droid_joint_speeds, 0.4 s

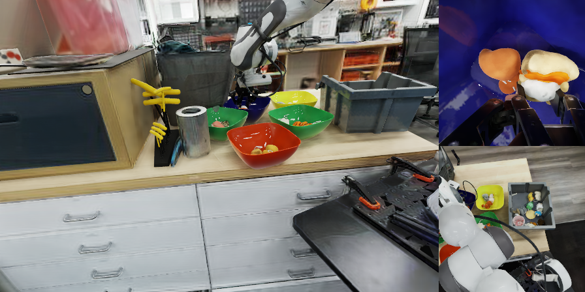R joints 6 52 1 -78 -3 140 17, 770 89 52, 16 0 -99, 16 99 2, 32. Camera -98 578 398, 82 -33 -47, -41 -91 -7

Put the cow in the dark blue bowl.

[0.00, -0.01, 0.00, -0.01, 0.00, 0.01, 0.00, 0.34]
